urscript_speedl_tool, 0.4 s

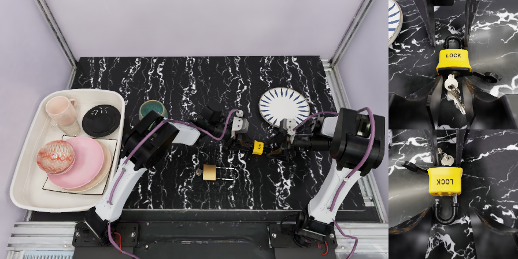R 262 943 483, -90 38 21, 22 -2 98, 54. L 181 933 494, 95 25 -19, -21 4 -98, 31. Camera 962, -2 86 51, 100 2 0

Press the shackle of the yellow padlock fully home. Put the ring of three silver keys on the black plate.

speedl(in_tool([0.001, 0.000, 0.000, 0.00, 0.01, 0.00]), a=5) # right
rq_move(214) # right
speedl(in_tool([0.002, 0.000, 0.003, -0.01, 0.01, 0.02]), a=5) # left
rq_move(255) # left
